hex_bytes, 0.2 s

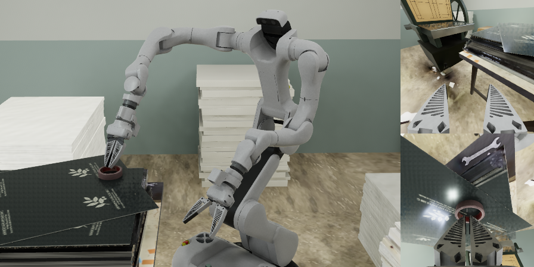R -363 731 1645, -29 81 -51, 87 1 -49, 11. L -7 842 1353, -56 63 -55, -70 -1 71, 119. Base. Camera 880, 0 34 94, 100 0 0

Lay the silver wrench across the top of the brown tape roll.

88886C6428EE7EF90DE6580080080080080080002A800800800
